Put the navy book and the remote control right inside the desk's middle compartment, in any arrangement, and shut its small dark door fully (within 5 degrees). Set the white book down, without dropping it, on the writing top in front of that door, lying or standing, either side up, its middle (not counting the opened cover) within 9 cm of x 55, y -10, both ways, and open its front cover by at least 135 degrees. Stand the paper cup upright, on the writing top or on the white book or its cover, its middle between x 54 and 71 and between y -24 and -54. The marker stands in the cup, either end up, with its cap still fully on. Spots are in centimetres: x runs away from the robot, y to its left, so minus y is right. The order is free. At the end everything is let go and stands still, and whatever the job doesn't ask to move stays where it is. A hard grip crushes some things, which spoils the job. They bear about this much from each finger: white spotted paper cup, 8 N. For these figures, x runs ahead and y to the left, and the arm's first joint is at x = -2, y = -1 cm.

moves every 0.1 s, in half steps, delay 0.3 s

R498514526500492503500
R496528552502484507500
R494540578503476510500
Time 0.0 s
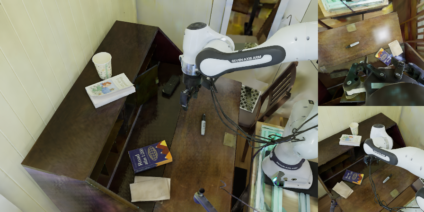C551 R530718419500598482448485416088e639629387

R493548595503472512500
R493552600503470512500
R495538574503478510500
R491536571503478510500
R487534573504476511500
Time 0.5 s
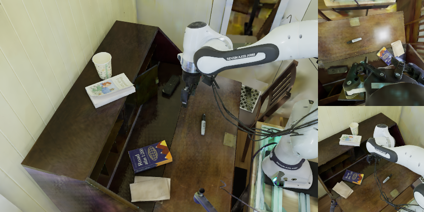C551 R529723429497598482458483411088e636629389

R485538584505472514500
R487530570503478510500
R485532574502478511500
R479532577500476513500
R478536586502474514500
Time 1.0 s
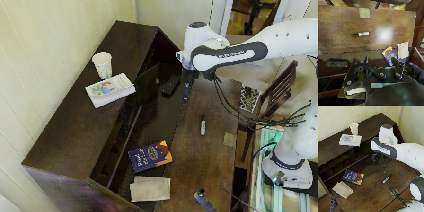C551 R529731442494599484473483405088e631630393

R480528573502478511500
R481530576502478511500
R477532580500476513500
R477536590502474514500
R479530577502478511500
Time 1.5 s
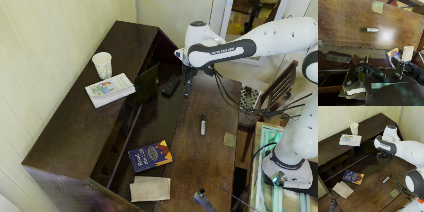C551 R529738455491598484488483402088e624631397

R478534579502478511500
R476534582503476512500
R476538592504474515500
R479530577503478512500
R479534582502478511500
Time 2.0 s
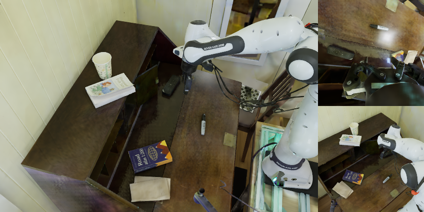C551 R528745467488598483503483401088e616634403

R478534586503476512500
R476538595502472514500
R480532580503478512500
R479534582502478511500
R477536583503476512500
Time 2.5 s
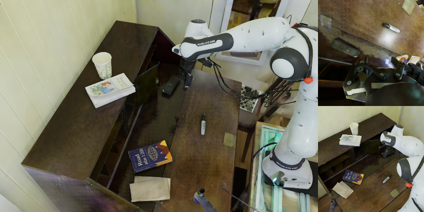C551 R527752480484597482519485403088e609639409

R475538589502472514500
R477532573502478511500
R478534576499476512500
R477534578499474512500
R476536585499472514500
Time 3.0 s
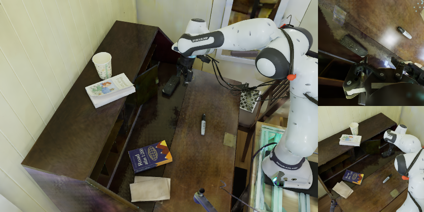C551 R526759495481596482533489406088e602646418

R479528572499478512500
R479532574498476513500
R477532578498474513500
R475534579498472513500
R478526566497478510500
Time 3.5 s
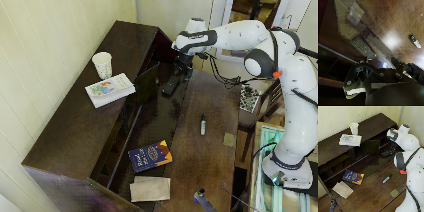C551 R525766508478596481546493412088e598654428

R478524559497480510500
R479520552497482510500
R478516546497484510500
R480514543497486510500
R482510537497488510500
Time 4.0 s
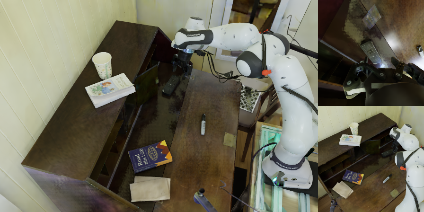C551 R524772519476595478558496419088e595665437

R484506528497490508500
R485504524497490508500
R486502522497492508500
R486502522497492508500
R489504522497492508500
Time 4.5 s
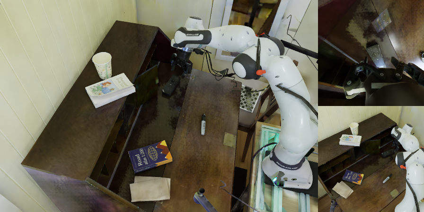C551 R523776525475594477563498423088e595672442

R490502520497492508500
R489500514498494506500
R490498510496494505500
R489496504496496505500
R490494503496496505500
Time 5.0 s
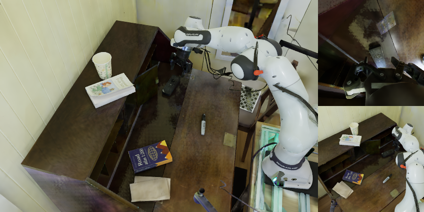C551 R522777529474594476566499425088e595676445

R492494504496496505500
R495494504496496505500
R495496504
R498498503
hold
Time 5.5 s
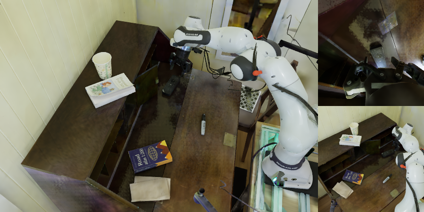C551 R521777529474593476567499426088e595678445

hold
hold
hold
hold
hold
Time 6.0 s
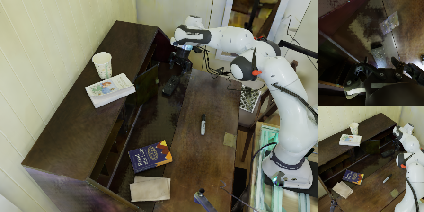C551 R521777530473593474568499426088e595679447

hold
R500522497
R498544493500502500500
R496558495
R497564498
R496560502
R495554506504502501500
R500540507506502502500
R502530507506502502500
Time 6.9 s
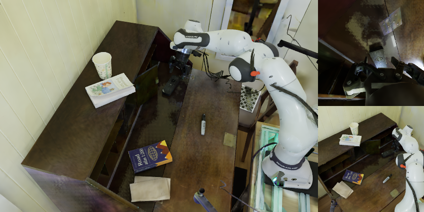C551 R521784528473592472568497426088e594682447

R510516503505504504500
R518506499502506504500
R533500490496514512500
R544494481490520520500
R553488473486524525500
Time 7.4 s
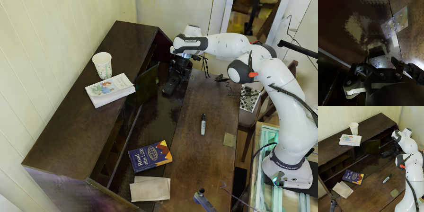C551 R521790528473592472567497426088e594685448

R559484465484524525500
R559484455485526524500
R553484450488524523500
R541488453492518517500
R533490452495516514500
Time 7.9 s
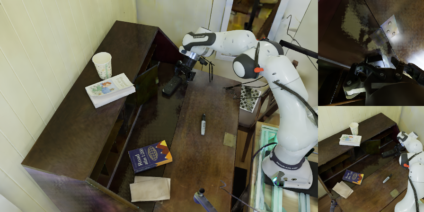C551 R528791527457585468558498419088e600680450

R528490456497514510500
R527492458497512508500
R527494460498512506500
R524494468499510504500
R523498470499510504500
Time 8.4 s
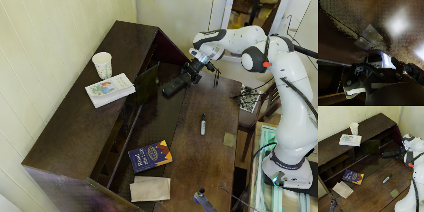C551 R533790522443576467549499413088e607674451

R524500471499510504500
R526502469499510504500
R523502472502508501500
R520500477503506500500
R516498482504504498500
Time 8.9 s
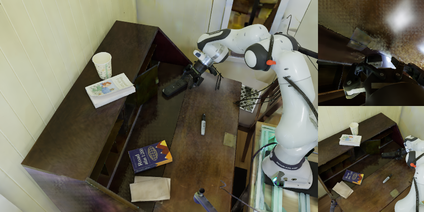C551 R535790519437571467545498411088e610671450

R513496482505502496500
R514498485504502495500
R514498485504502495500
R514498485
R512502484
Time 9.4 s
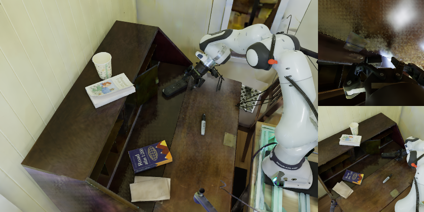C551 R536790517435569468543499410088e611670450

R510506487
R507506490
R504506495
R500504500
R498502503
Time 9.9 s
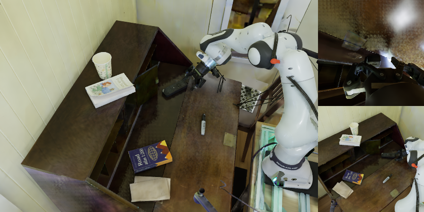C551 R537789516436571470542500409088e611667448

R499500504
R499500504
R498500506
R499500504
R498500506
R499500504
R499502504
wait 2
R499504502
R497504500
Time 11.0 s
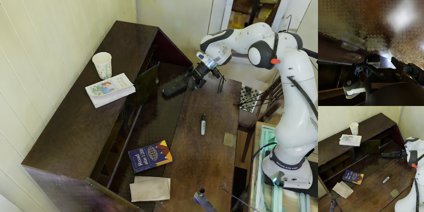C551 R538789515436571470543499410088e611667448

R494504511500494500500
R493502520500486500500
R490502527497482500500
R487500528497480500500
R490502523494484501500
R486504512494488501500
R483504502494492498500
R482502497494494498500
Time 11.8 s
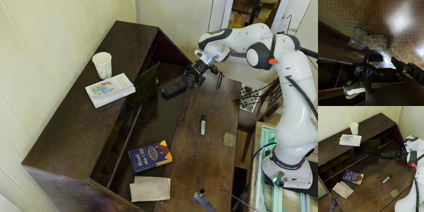C551 R536789519439572466551501414088e611671451

R480500493494496498500
R478498489494496498500
R478500486494496498500
R482500487494496498500
R486500489495498496500
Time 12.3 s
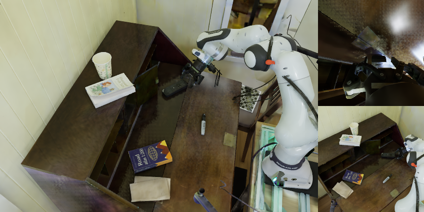C551 R534789520441571462555502416088e610675453

R492500491
R493500492
R495500494495500496460
R495500494495500496460
R496500495497498498460
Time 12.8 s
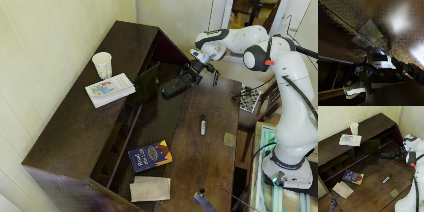C551 R532789520441571461556502417088e609675453

R498502496497498498460
R501502498498500499460
R503502500500500500460
R503502500500500500460
R503502500500500500460
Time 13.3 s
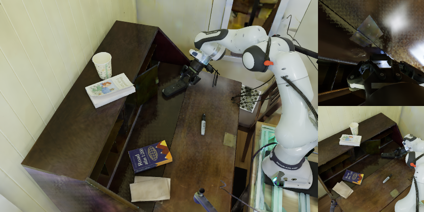C551 R532789519442571460556499417057e609676453

R503502500500500500460
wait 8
R516474495500502500490
R530446490501504498490
R545424477503514492490
R550402460507526488490
R549394445509538482490
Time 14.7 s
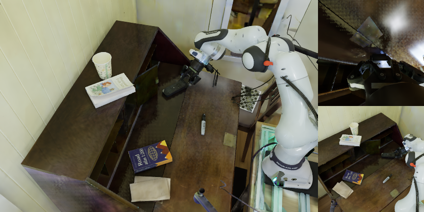C551 R532789519442571460556499417056e609674452

R546394432511546478490
R539404419511550478490
R535414414510552480490
R530426410505554484490
R525434411501556486490
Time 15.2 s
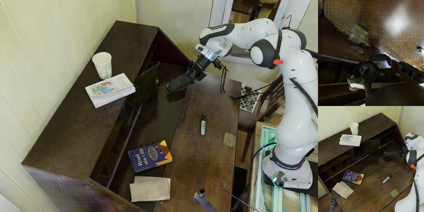C551 R540777517444578472542497409056e612660442

R518440413498558489490
R511444418499560492490
R504446418498558493490
R501448418496558495490
R493452417496554495490
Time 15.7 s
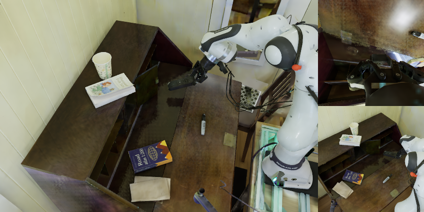C551 R543768505447584490509494401056e614643424

R487454415498552493490
R475462411499544492490
R467468408501536488490
R477472428504524491490
R471478433506514489490
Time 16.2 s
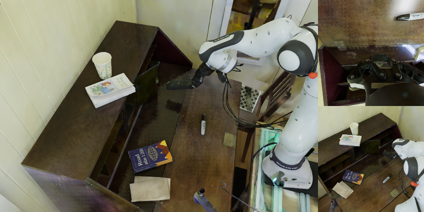C551 R540763493451587503475489404056e617636411

R465484433507506488490
R455488431507504488490
R462486444509502492490
R456488442509502492490
R455490441507500490490
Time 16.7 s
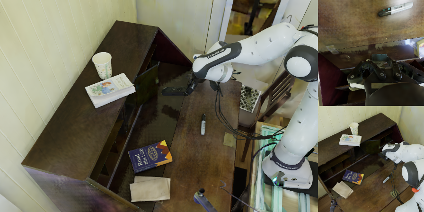C551 R532762479459591506464490407056e617634405

R444492435508500489490
R451492445506500492490
R445494443506500492490
R439496444506500492490
R430496440506500489490
